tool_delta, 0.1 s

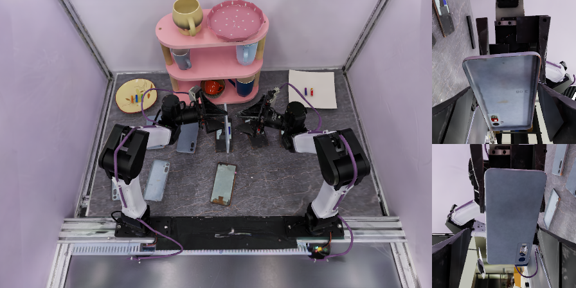R 50 787 497, -95 -1 31, -1 100 1, 85. L -10 801 513, 98 5 20, 5 -100 -1, 80. Camera 989, -4 89 46, 100 4 0

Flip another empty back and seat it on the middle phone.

R492502503499501502501 L491511503495495503487
